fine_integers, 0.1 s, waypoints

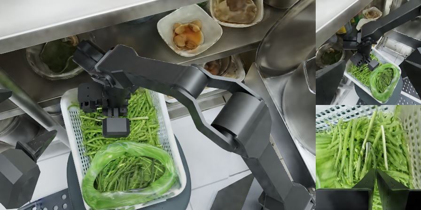R 312 25 -15, 0 22 -97, 100 -8 -2, 2. L 183 103 344, 50 -57 -65, -76 -65 -1, 85. Camera 25 -51 718, 36 -5 -93, -17 -99 -1
31177,2462,-1460,-21832,-20077,-2261,225,18266,10253,34417,23489,-10796,10801,8507

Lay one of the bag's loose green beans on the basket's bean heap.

31173,2466,-1460,-21843,-20037,-2292,1626,18299,10289,34423,23535,-10732,10816,8507
